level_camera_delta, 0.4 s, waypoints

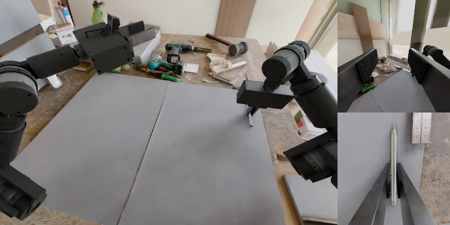R 338 489 460, 6 97 23, 98 0 -22, 7. L -63 159 442, 83 -8 56, 56 0 -83, 50. Base. Head -5 45. Camera 526, 0 73 68, 100 1 0

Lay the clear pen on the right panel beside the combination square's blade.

R500500500500500500519 L500500500500500500499 B500500500 E500499
